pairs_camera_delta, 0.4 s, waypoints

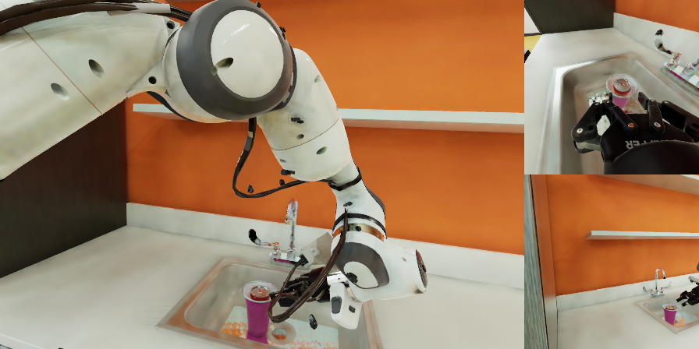R 47 303 674, -70 39 60, 61 -11 79, 61. Camera 548, 5 -99 -15

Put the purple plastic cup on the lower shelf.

position x=+2 y=+5 z=+1 rotation rx=-0.5 ry=-0.3 rz=+1.1 grip=-1
